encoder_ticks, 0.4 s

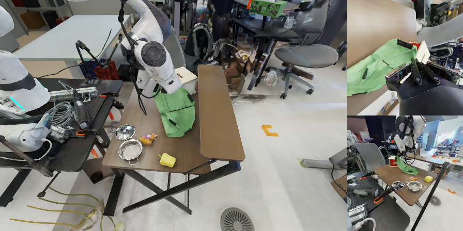R joints -7 38 8 -103 50 129 -32, 639 144 161, 1 67 -74, 8 74 67, 8. Camera 734 -503 613, -7 69 -72, 99 11 0
1972,2475,2142,872,2620,3518,1685,8

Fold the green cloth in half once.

1971,2473,2142,868,2618,3519,1686,0
